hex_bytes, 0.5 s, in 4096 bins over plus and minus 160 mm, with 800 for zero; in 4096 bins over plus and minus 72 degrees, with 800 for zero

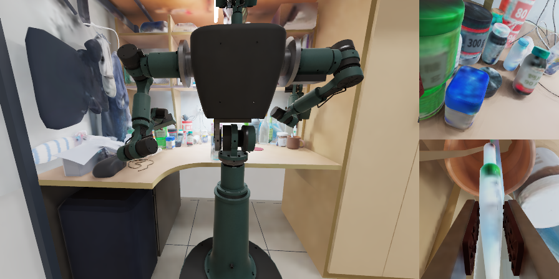R 617 139 1136, 16 92 36, -92 1 40, 14. L -282 131 1071, 8 36 93, 94 -33 5, 86. Camera 304, 0 20 98, 100 0 0

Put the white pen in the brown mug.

9317F6AA38008067FEFFF800800800800800800006
